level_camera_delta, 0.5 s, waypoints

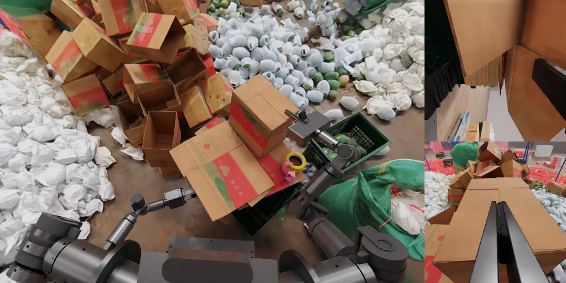R 347 918 668, -54 27 80, 83 0 56, 0. L -74 1323 428, 95 0 32, 0 -100 0, 71. Camera 2031, 1 87 49, 100 -1 0

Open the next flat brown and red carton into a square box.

R500500500500500500500 L488500521500500500501
